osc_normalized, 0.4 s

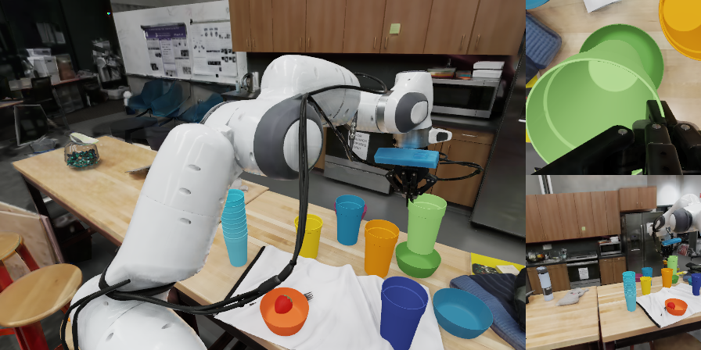R 675 -259 213, -4 -13 -99, 16 98 -14, 3. Camera -131 -300 660, 76 48 -43, 51 -86 -5

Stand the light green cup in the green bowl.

[0.000, 0.004, -0.055, 0.000, -0.001, 0.004, 1.00]
